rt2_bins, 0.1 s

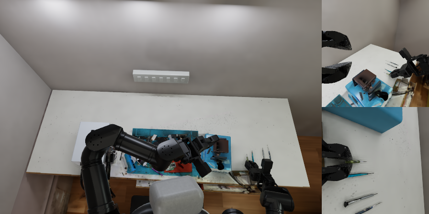R 369 -492 17, 68 4 -73, 0 -100 -6, 8. L 391 -217 347, 38 -73 -57, -32 47 -82, 29. Camera 65 32 1353, 45 3 -90, 5 -100 -1

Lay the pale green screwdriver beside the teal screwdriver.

0 128 128 128 128 128 128 195 128 128 128 128 128 128 174
